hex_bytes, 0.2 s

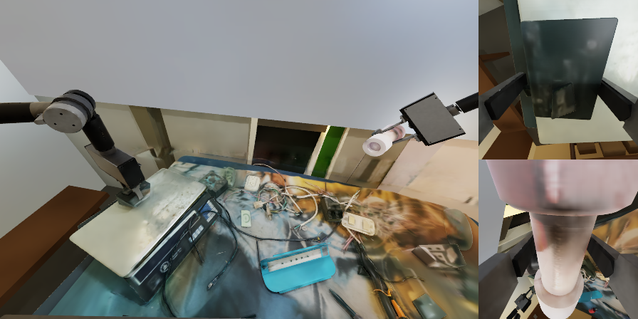R 582 348 540, -49 80 34, 49 57 -66, 47. L -350 425 339, -5 100 1, 87 5 -50, 67. Base. Head 0 42. Camera 582, 0 65 76, 100 0 0

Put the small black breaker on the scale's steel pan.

800800800800800800F65800800800800800800050800800800800800
